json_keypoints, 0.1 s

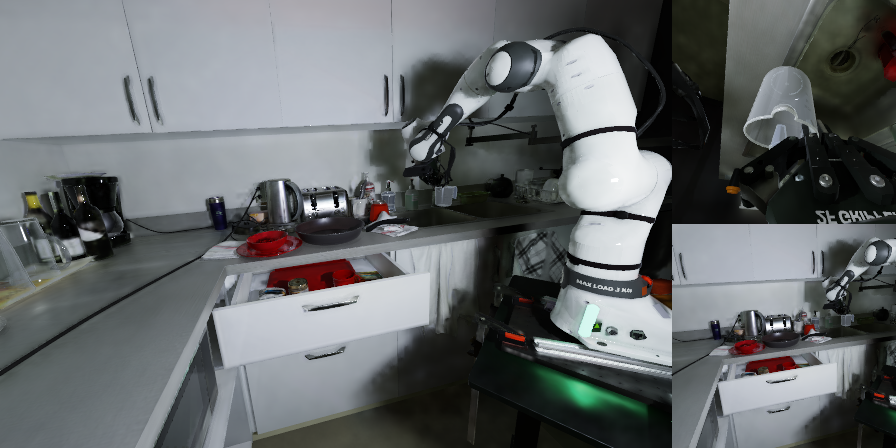R 514 -461 174, -18 -50 -84, 97 -25 -6, 7. Camera 85 759 338, 64 -73 -24, -76 -65 -7
{"arm": {"points": [535.8, -400.6, 275.6, 500.9, -457.5, 175.0, 526.8, -464.3, 173.4]}}

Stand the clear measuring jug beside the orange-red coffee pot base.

{"arm": {"points": [546.0, -366.1, 295.8, 524.7, -430.5, 196.4, 544.6, -431.6, 194.8]}}
